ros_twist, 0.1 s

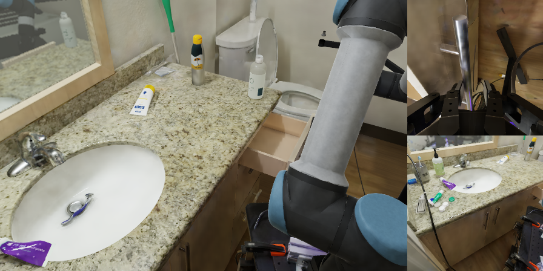R 492 -88 -76, -30 54 -79, -51 -79 -34, 30. Camera -321 338 631, 78 -4 -62, -5 -100 0

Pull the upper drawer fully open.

twist: {linear: {x: -0.012, y: -0.005, z: 0.190}, angular: {x: -0.03, y: -0.05, z: 0.01}}
gripper: {position: 0.034}
